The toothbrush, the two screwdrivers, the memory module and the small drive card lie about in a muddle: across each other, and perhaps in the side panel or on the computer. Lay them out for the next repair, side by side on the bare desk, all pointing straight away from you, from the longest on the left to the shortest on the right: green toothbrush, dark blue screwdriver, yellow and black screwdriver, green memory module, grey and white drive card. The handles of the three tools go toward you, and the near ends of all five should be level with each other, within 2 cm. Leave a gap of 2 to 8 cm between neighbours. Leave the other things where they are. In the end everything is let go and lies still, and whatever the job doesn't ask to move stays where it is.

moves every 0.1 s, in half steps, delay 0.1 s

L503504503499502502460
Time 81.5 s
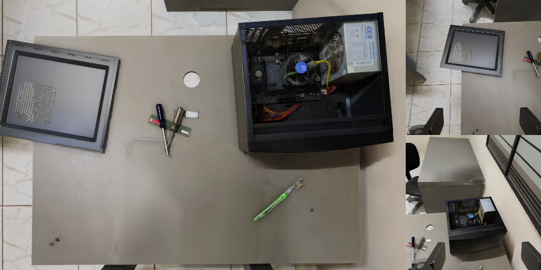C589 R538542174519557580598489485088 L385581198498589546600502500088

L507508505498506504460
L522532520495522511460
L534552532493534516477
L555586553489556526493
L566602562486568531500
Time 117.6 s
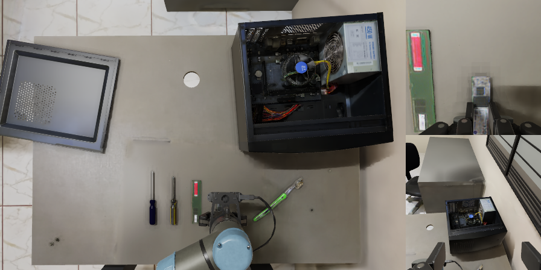C589 R538542174519557580598489485088 L508707194500600499600500501021

L500504500
hold
hold
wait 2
L500500500500500500521
L500500500500500500521
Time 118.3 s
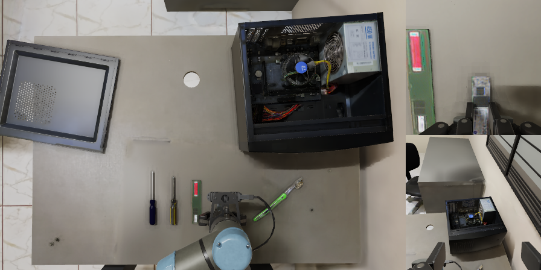C589 R538542174519557580598489485088 L508707194500600499600500501021

L500488500500500500521
L500476500500500500510
L515446500500508500511
L530428502501518498511
L568440504501544498510
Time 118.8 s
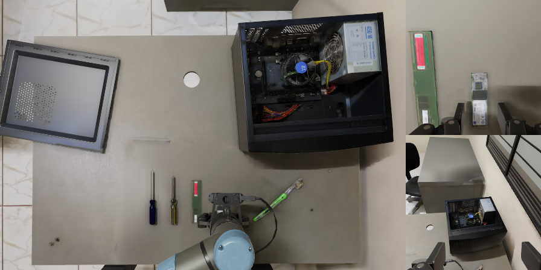C589 R538542174519557580598489485088 L509702194500600499600500498048

L595468507501564498500
L626492508500584500500
L633498506500590500500
L622510506500582500500
L603520504500570500500
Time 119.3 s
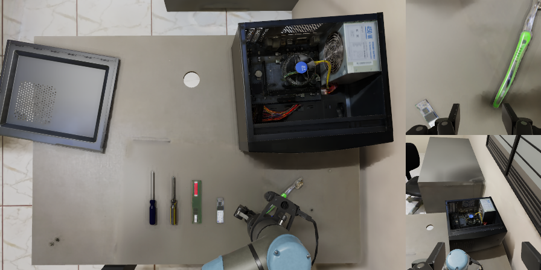C589 R538542174519557580598489485088 L534696196500600499584499445053

L562520503500544500500
L537512501500526500500
L509504500500508500500
L504502500
hold
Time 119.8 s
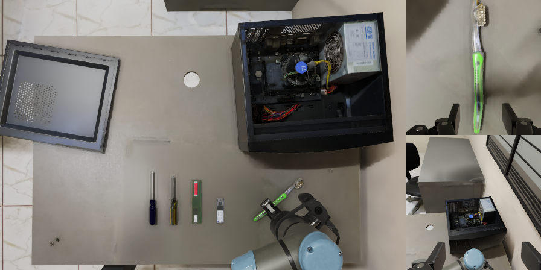C589 R538542174519557580598489485088 L546699196500600499565499424053

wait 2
L508508508
L516514518
L519536522
L515550520
L509548510
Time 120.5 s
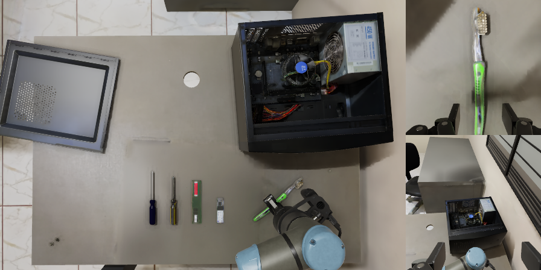C589 R538542174519557580598489485088 L548703199500600499565499424053

L504530506
L500512500500498500460
L500506500500498500460
L500500500500500500460
L500500500500500500472
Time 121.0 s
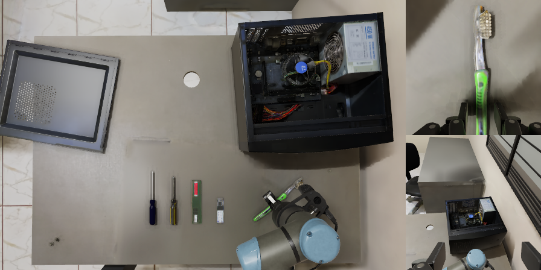C589 R538542174519557580598489485088 L549708200500600499566499425026

L500500500500500500487
L500500500500500500492
L500500500500500500492
L500488500500500500492
L499474502
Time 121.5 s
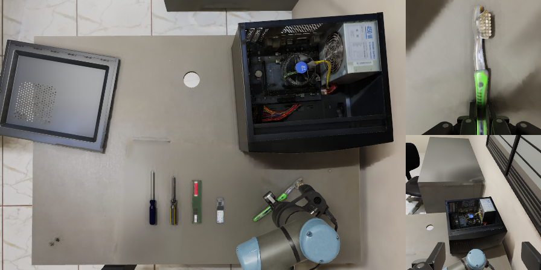C589 R538542174519557580598489485088 L549708200500600499566499424014

L479444502500496500490
L462422503500492500490
L413436503500480500490
L379464506500472500490
L346490506500464500490
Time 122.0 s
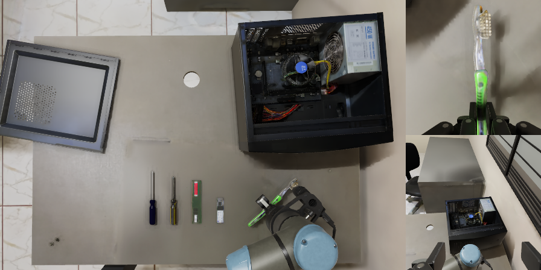C589 R538542174519557580598489485088 L539697200500600499571499430014

L339494507500462500490
L331496506500462500490
L331496506501462498490
L334496505501462498490
L334498505500460500490
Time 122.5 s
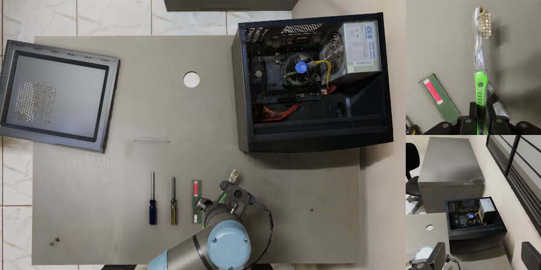C589 R538542174519557580598489485088 L501696202500600499589500454014

L334496505500462500490
L331498506500462500490
L333498507500462500490
L333498507500460500490
L353508505500466500490
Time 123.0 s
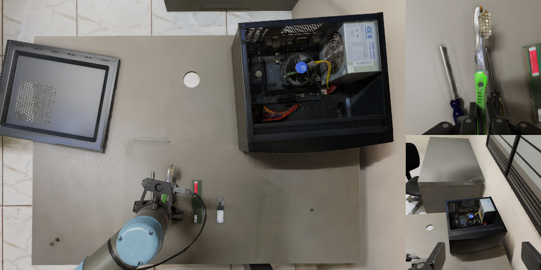C589 R538542174519557580598489485088 L462696203500600499599500483014

L371520504501470498490
L419544501500482500490
L450560500500488500490
L485552500
L491534500
